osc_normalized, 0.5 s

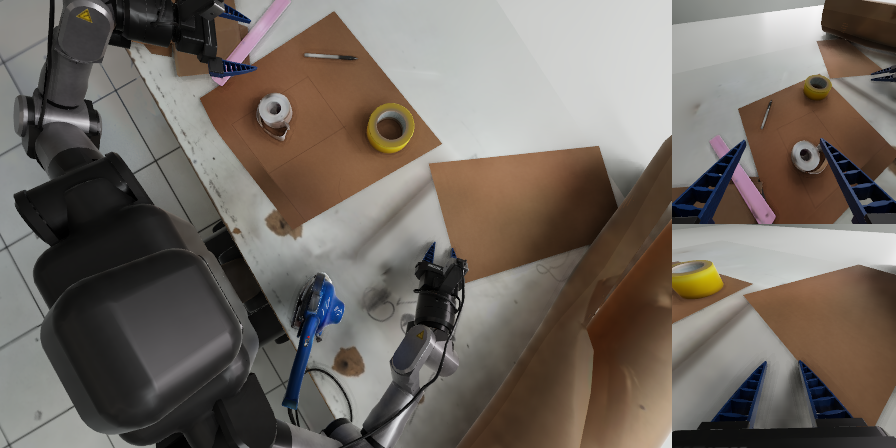R 527 -202 12, 64 53 -56, 63 -77 -1, 46. L 345 412 222, 76 -32 -57, -38 -92 1, 101. Camera 285 -51 933, 4 6 -100, 86 -51 0

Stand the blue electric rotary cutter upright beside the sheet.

[-0.021, -0.001, 0.145, -0.002, -0.001, 0.003, 0.09, 0.000, 0.000, 0.000, 0.000, 0.000, 0.000, -1.00]
